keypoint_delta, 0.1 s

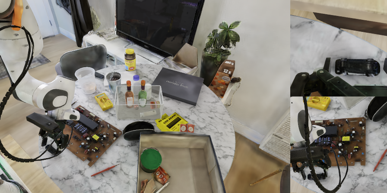R -412 723 408, -27 81 -52, -89 0 46, 88. Camera 745, 2 68 73, 100 -3 0

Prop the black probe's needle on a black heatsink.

R500470503505502500497502504
